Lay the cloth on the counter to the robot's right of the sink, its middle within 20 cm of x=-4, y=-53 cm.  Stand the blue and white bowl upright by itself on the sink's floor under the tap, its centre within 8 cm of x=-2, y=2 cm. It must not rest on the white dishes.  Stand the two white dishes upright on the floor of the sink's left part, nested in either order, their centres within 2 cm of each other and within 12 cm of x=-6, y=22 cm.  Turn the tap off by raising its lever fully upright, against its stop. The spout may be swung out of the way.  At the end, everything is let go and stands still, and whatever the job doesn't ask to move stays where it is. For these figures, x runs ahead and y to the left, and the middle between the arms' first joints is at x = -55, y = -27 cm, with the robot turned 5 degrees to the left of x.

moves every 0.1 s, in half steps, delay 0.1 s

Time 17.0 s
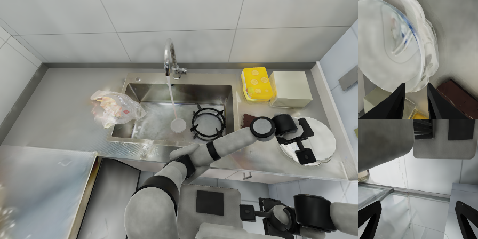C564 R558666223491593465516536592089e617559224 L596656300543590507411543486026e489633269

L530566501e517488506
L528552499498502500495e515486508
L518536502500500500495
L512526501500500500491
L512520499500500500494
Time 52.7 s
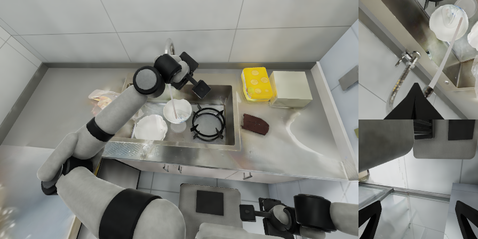C564 R558666223491593465516536592089e617559224 L494608352510585552434545439000e428589260

L452452598516458440500e514556515
L421448609519448430500e516566514
L377452612522436423500e519572512
L332474600522426419500e523580506
L285510577518418420500e526584499
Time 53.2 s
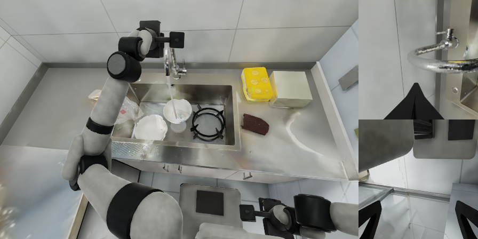C564 R558666223491593465516536592089e617559224 L467590379522558578509579439000e432603262

L249558543512412420500e527586493
L233610500504408421500e529586487
L236660458496408426500e532584482
L262698417491410433500e532578479
L303716386486416439500e531570475
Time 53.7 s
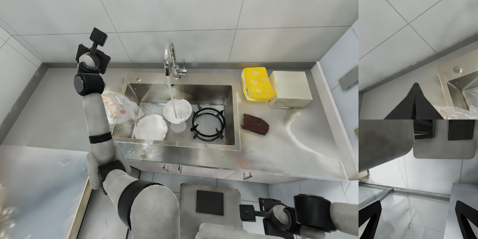C564 R558666223491593465516536592089e617559224 L398614376484548586588546490000e438621260

L350712371482428448500e529560475
L398684376481442458500e526548477
L439642398485458469500e518534482
L471588437490476481500e513522489
L491538475495490492500e506510495
